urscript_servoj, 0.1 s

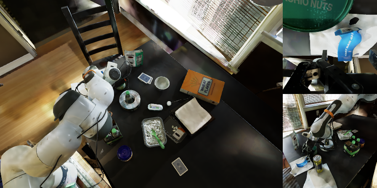R joints -18 60 42 -106 3 169 -78, 620 331 65, 12 60 -79, -98 19 0, 76. Camera 311 -319 1065, 33 30 -89, 65 -76 -1
servoj([-0.3151, 1.0434, 0.7417, -1.8568, 0.0491, 2.9469, -1.3545])
rq_move(36)

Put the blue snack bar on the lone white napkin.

servoj([-0.3457, 0.8595, 0.7530, -1.9458, 0.0634, 2.8638, -1.2790])
